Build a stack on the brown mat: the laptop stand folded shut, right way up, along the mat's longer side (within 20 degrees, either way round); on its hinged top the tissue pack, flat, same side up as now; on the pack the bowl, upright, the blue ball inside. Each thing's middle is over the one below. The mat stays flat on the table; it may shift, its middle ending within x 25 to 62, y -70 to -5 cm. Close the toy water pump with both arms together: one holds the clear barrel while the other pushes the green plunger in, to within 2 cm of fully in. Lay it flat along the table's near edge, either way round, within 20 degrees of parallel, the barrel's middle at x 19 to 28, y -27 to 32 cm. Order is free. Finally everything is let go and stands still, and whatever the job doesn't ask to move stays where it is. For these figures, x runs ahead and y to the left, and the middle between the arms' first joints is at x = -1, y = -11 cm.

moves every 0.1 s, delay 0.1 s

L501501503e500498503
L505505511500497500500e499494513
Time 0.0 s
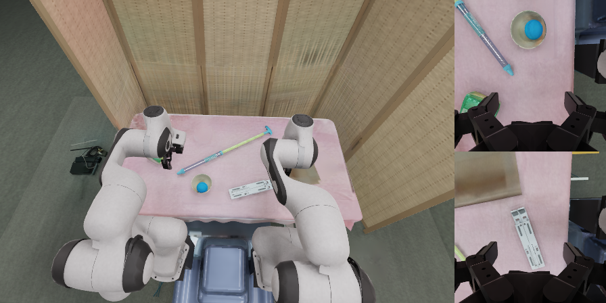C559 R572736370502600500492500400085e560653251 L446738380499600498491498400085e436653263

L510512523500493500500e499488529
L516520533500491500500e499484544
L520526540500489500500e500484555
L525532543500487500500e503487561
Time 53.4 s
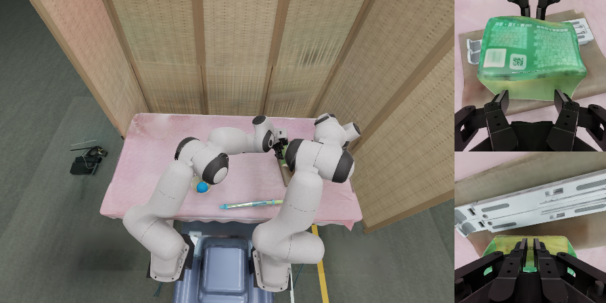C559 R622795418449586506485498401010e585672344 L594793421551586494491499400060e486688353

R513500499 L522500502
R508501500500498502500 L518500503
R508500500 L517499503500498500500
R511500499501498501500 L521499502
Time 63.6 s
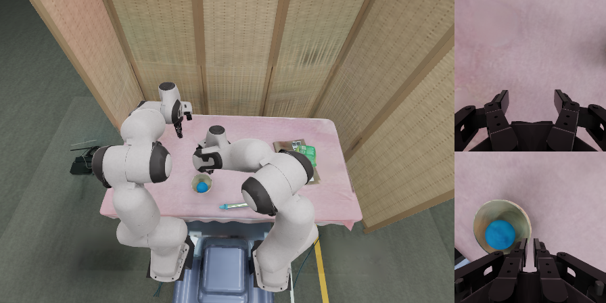C559 R487787389487599489573517566010e543653317 L446762438500600500522500402060e440651329

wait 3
R498513499500500500522
R496523498500500500522
R494528499500500499518
R495515501500500500510
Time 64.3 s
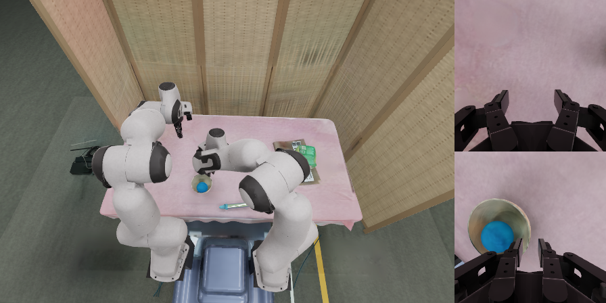C559 R487793389488599489573517566027e542655319 L446762438500600500522500402060e440651329

R496508501
R497509500
R497514499
R497512500
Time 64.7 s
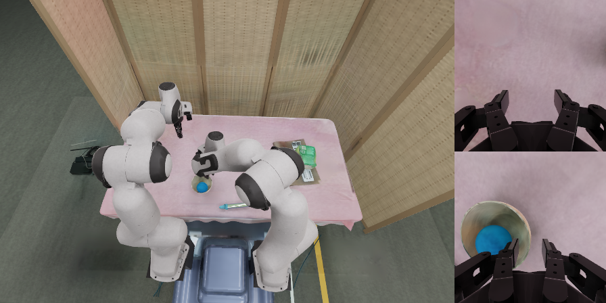C559 R486798388488599489573517566032e539657322 L446762438500600500522500402060e440651329

R497507501
R497506500
R497508500
R497509500
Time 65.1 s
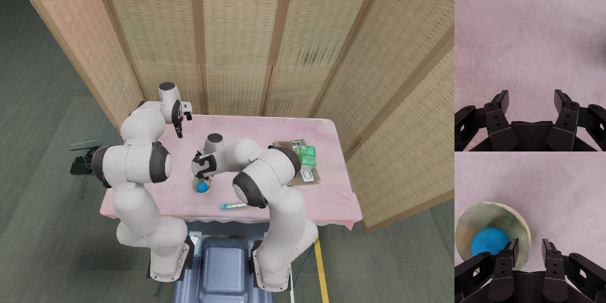C559 R485801388488599489573517566032e538658324 L446762438500600500522500402060e440651329

R497507501
R498503501
hold
hold
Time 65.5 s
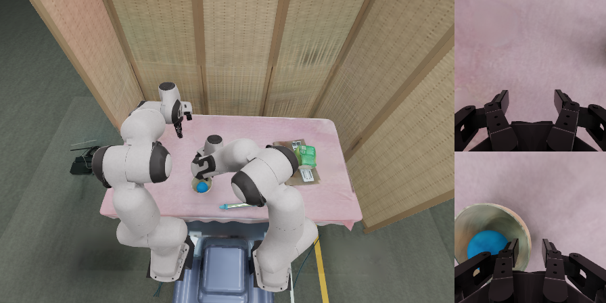C559 R484803388488599489573517566032e537659325 L446762438500600500522500402060e440651329

hold
R499500500499500500468
R499500500499500500468
R499501500500500500472
R500501500500500500481
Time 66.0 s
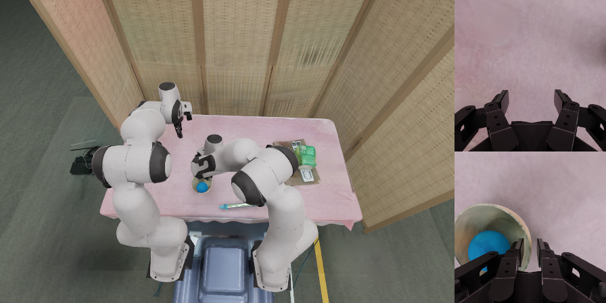C559 R484803388487599488573517566014e537659326 L445762438500600500522500402060e440651329

R500501500500500500490
R500500500500500500494
R500500500500500500494
R500500500500500500494
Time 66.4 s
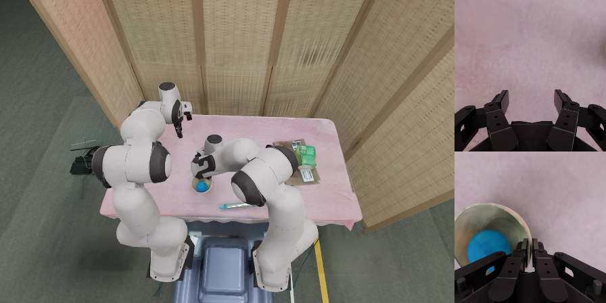C559 R484803388487599489573517566006e537659325 L446762438500600500522500402060e440651329

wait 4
R500485500
R500470500
R501459499
R502460498
R502466499
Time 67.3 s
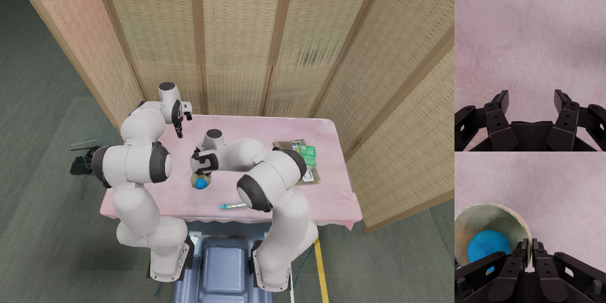C559 R484791388487598489573517566006e541655319 L446762438500600500522500402060e440651329

R501466500
R501478500
R501493499
R501504500
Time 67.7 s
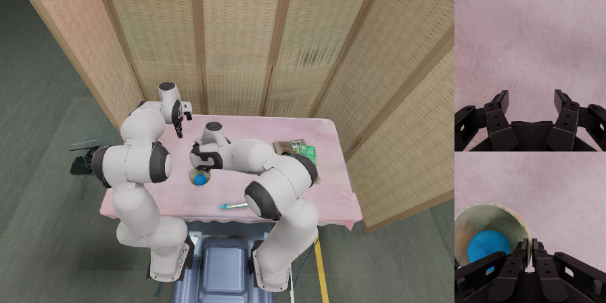C559 R484780388487598488573517566006e545651313 L446762438500600500522500402060e440651329

R501502501
R500498501
R500498500
hold
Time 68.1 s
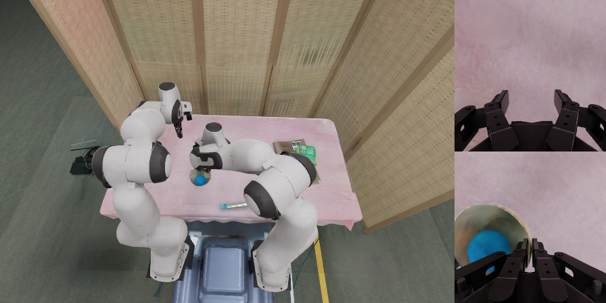C559 R484781388487599489573517566006e545652314 L446762438500600500522500402060e440651329

hold
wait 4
R504500504e500500502
R513499516e502502506
R526497533e504504513
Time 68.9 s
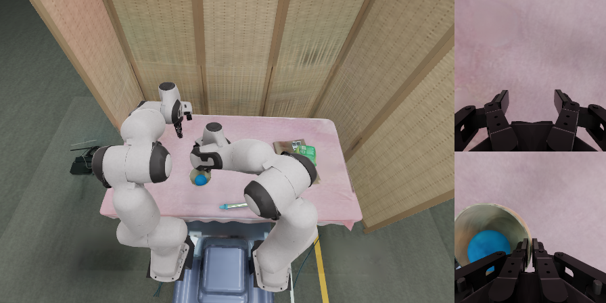C559 R485781389487599489573517566006e545652314 L446762438500600500522500402060e440651329

R542497549e507506520
R556497558500499500494e510508525
R570497562e515509527
R585495563500499500494e520510528
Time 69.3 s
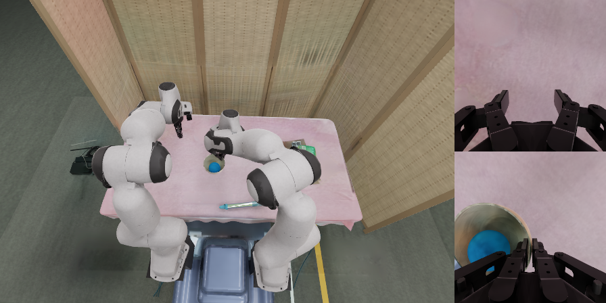C559 R506779409488599490573516566006e550654322 L446762438500600500522500402060e440651329

R599495560e526512529
R611496552e531513528
R619496541e536514525
R622496529e539514520
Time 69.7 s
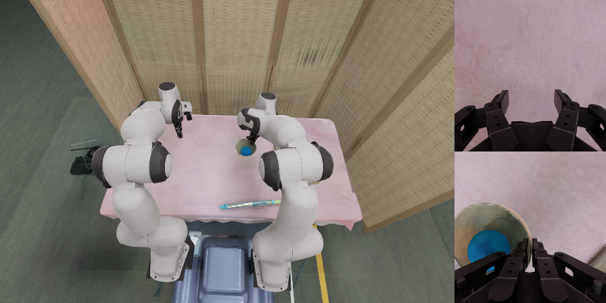C559 R553777432488599490573516566006e562658332 L446762438500600500522500402060e440651329

R622496517e541514516
R617497504e541514511
R608498494e539513507
R594498488e535512503
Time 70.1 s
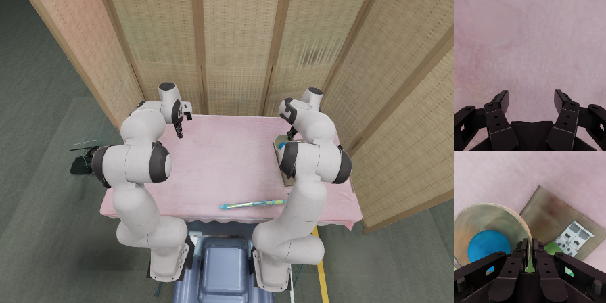C559 R606775435488599490573516566006e578664337 L446762438500600500522500402060e440651329

R575498486e529511502
R553499488499500501494e522509501
R528500493e513506501
R507501500e505503502
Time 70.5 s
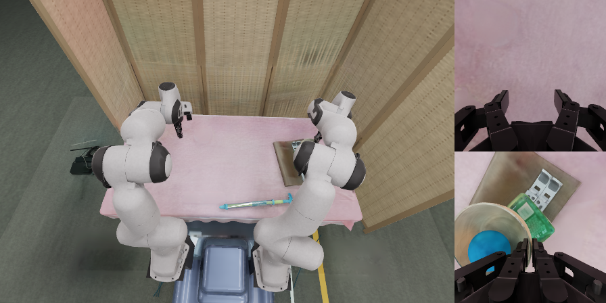C559 R636774427487599489573517566006e589667337 L446762438500600500522500402060e440651329

R498501502
R498501502
hold
hold
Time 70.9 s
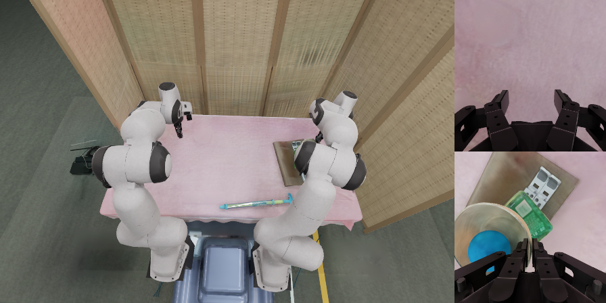C559 R636774428487599489573517566006e590667337 L446762438500600500522500402060e440651329

hold
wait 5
R500506500
R500511500
R500513500
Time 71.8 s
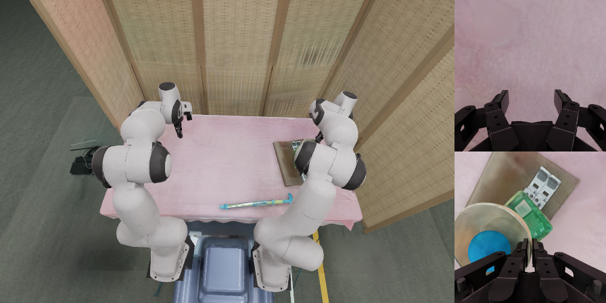C559 R636775428487598488573517566006e590668337 L446762438500600500522500402060e440651329

R500510500
R500506500
R500506500
R500508500
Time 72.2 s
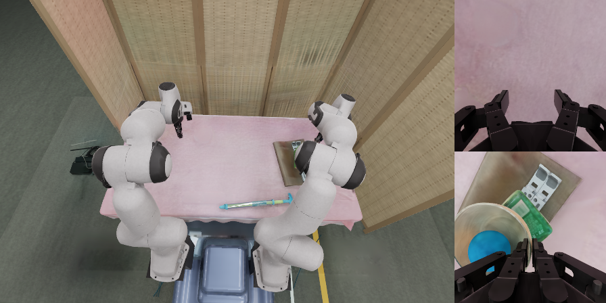C559 R636779428487598488573517566006e591669338 L446762438500600500522500402060e440651329

R499508500
R499505500
hold
hold
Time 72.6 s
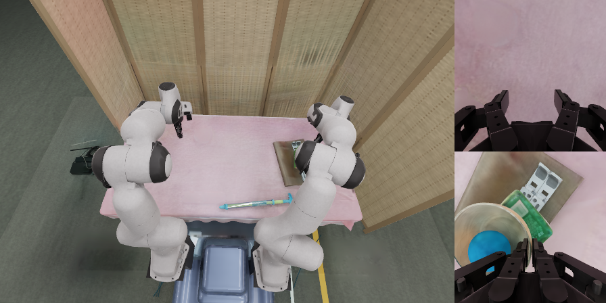C559 R636782428487598488573517566006e591670339 L446762438500600500522500402060e440651329

hold
hold
R500500499500500500526
R500500499500500500526
R500500500500500500524
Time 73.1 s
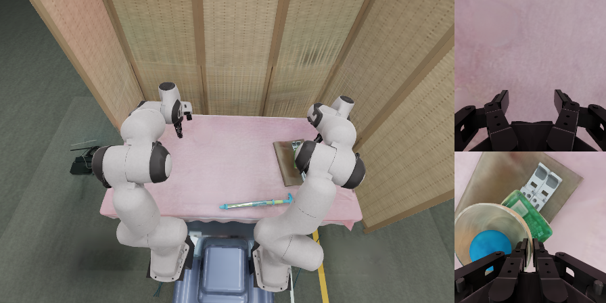C559 R636782428487598488573517566012e591670339 L446762438500600500522500402060e440651329

R500500500500500500515
R500500500500500500507
hold
hold
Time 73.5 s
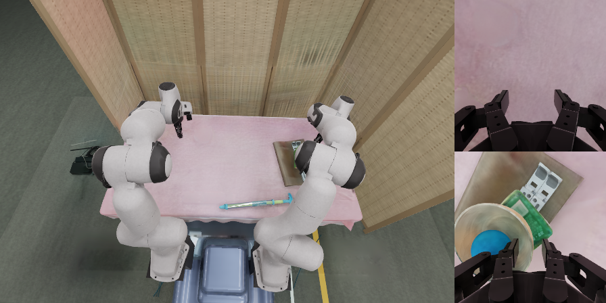C559 R636782428487598489573517566032e591670339 L446762438500600500522500402060e440651329

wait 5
R502484502
R504467503
R504455503
R502458502
R501465501
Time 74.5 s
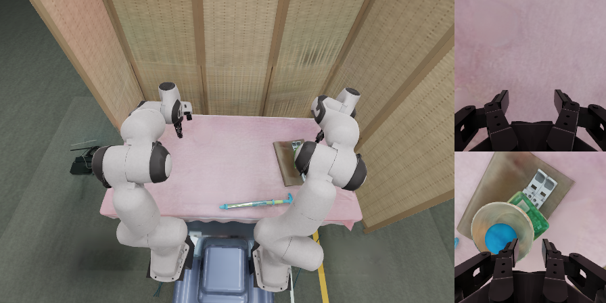C559 R637768429487599489573517566032e590667336 L446762438500600500522500402060e440651329

R501464500
R501477499
R501493499
R501506500
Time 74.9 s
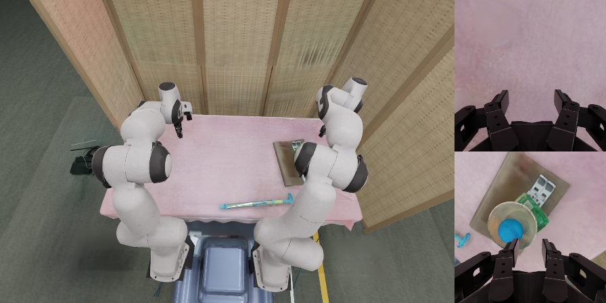C559 R638756429487599489573517566032e589665334 L446762438500600500522500402060e440651329

R501503501
R501497500
R500497499
hold
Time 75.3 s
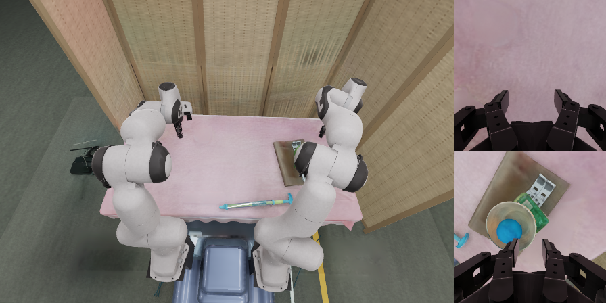C559 R638757429487599489573517566032e589665334 L446762438500600500522500402060e440651329

hold
hold
hold
hold
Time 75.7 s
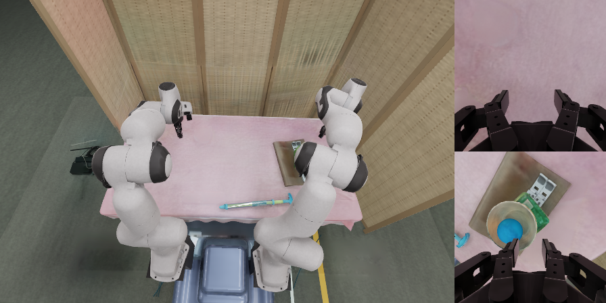C559 R638757429487598488573517566032e589665334 L446762438500600500522500402060e440651329

hold
hold
hold
hold
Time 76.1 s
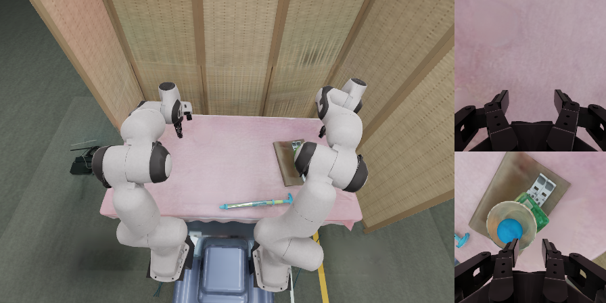C559 R638757429487598488573517566032e589665334 L446762438500600500522500402060e440651329

hold
hold
hold
hold
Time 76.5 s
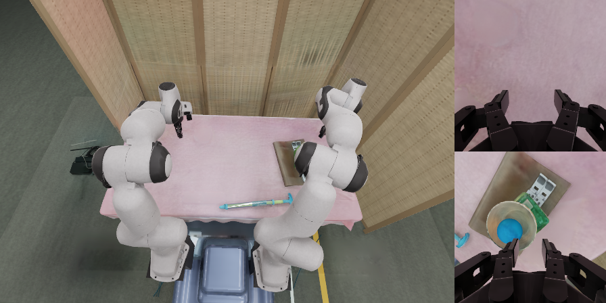C559 R638757429487598489573517566032e589665334 L446762438500600500522500402060e440651329

hold
hold
hold
hold
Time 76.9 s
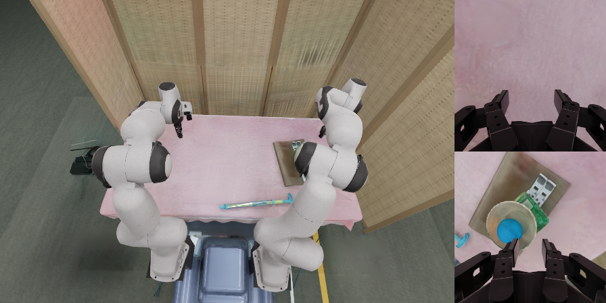C559 R638757429487598489573517566032e589665334 L446762438500600500522500402060e440651329

done
